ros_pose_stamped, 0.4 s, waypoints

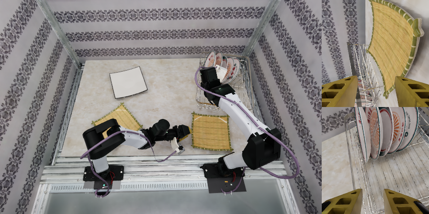R 385 -254 225, 72 -28 -63, -46 -88 -13, 23. L 169 -129 92, 16 -92 -35, -7 34 -94, 41. Camera -160 5 952, 49 0 -87, -2 -100 -1
right_pose: {position: {x: 0.3852, y: -0.2543, z: 0.2253}, orientation: {x: 0.871, y: -0.240, z: 0.427, w: 0.045}}
right_gripper: {position: 0.0228}
left_pose: {position: {x: 0.1691, y: -0.1290, z: 0.0922}, orientation: {x: -0.072, y: 0.818, z: -0.569, w: 0.046}}
left_gripper: {position: 0.0414}

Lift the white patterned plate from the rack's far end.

right_pose: {position: {x: 0.4629, y: -0.2623, z: 0.2012}, orientation: {x: 0.848, y: -0.244, z: 0.435, w: 0.179}}
right_gripper: {position: 0.0221}
left_pose: {position: {x: 0.1705, y: -0.1277, z: 0.1046}, orientation: {x: -0.086, y: 0.831, z: -0.549, w: 0.034}}
left_gripper: {position: 0.0415}
